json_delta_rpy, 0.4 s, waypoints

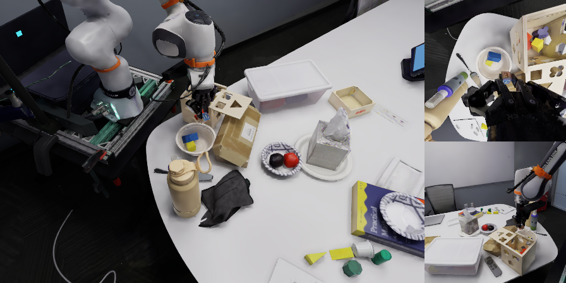R 355 12 162, 2 -3 -100, 26 96 -2, 31. Camera 662 -571 834, -26 56 -79, 91 42 0

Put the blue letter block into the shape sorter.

{"arm": {"position": {"x": -30.3, "y": 65.9, "z": 44.3}, "rotation": {"roll": 0.9, "pitch": 0.7, "yaw": 20.0}, "grip": 0.00}}
